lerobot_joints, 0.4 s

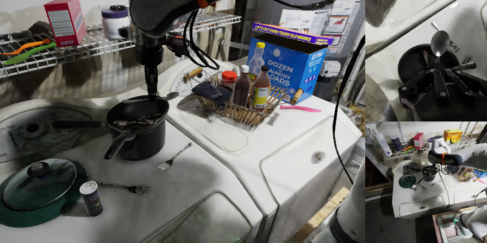R joints 21 7 0 -107 -1 116 -40, 562 207 205, 2 -2 -100, -88 47 -2, 6. Camera -2 523 564, 65 -50 -57, -60 -80 2
{"j1.pos": 20.7, "j2.pos": 6.9, "j3.pos": -0.1, "j4.pos": -107.2, "j5.pos": -1.3, "j6.pos": 115.7, "j7.pos": -40.1, "grip.pos": 7}

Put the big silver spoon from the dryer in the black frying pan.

{"j1.pos": 20.8, "j2.pos": 17.8, "j3.pos": 0.4, "j4.pos": -97.1, "j5.pos": -0.9, "j6.pos": 115.3, "j7.pos": -41.0, "grip.pos": 0}
